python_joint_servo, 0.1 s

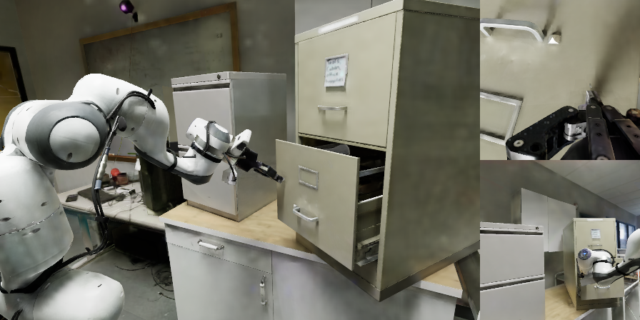R joints 18 -8 -25 -122 -69 138 74, 625 -183 298, 51 -65 -57, 66 71 -22, 0. Camera -168 -551 589, 81 54 -24, 54 -84 -5
arm.servo_j([0.312, -0.136, -0.428, -2.136, -1.204, 2.406, 1.294])
arm.gripper.move(0.000)

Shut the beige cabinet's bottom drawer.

arm.servo_j([0.280, 0.000, -0.473, -2.011, -1.227, 2.525, 1.296])
